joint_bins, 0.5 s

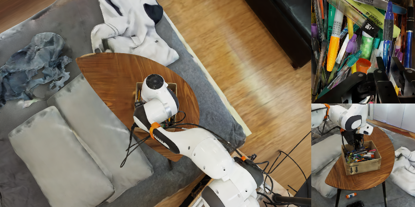R joints -7 2 -5 -116 9 121 22, 560 -89 97, 3 11 -99, 61 79 11, 11. Camera 298 149 1503, 17 -19 -97, -74 -67 0

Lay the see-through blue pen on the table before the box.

113 103 110 108 118 129 131 0
